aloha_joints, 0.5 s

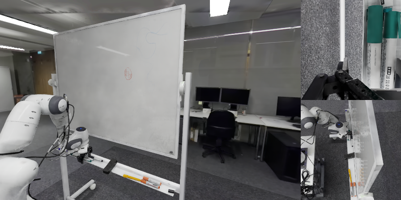R joints 20 30 6 -128 36 175 78, 547 236 -4, 23 21 -95, 97 1 23, 70. Camera -181 -741 711, 89 44 -16, 44 -90 1
[0.357, 0.516, 0.103, -2.238, 0.622, 3.052, 1.359, 0.80]

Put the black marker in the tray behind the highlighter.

[0.379, 0.394, 0.058, -2.309, 0.605, 3.023, 1.372, 0.80]
